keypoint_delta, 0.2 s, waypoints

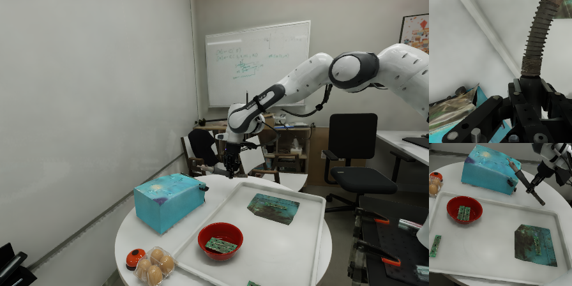R 53 428 927, -16 98 -14, 46 -5 -89, 25. Camera 590, -1 27 96, 100 5 0

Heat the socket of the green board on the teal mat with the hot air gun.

R471519515463483480444491525
